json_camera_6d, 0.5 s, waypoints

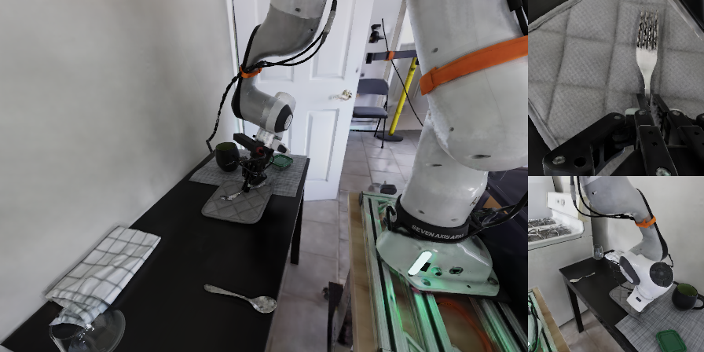R -66 44 776, -41 89 21, -56 -43 71, 6. Camera 479, -4 -84 -54
{"arm": {"position": [-0.066, 0.044, 0.776], "rotation": [-0.722, -0.176, -0.669, -0.557, -0.425, 0.714], "gripper": 0.006}}

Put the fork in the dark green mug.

{"arm": {"position": [-0.105, -0.108, 0.786], "rotation": [-0.567, 0.370, -0.736, -0.793, -0.486, 0.367], "gripper": 0.000}}
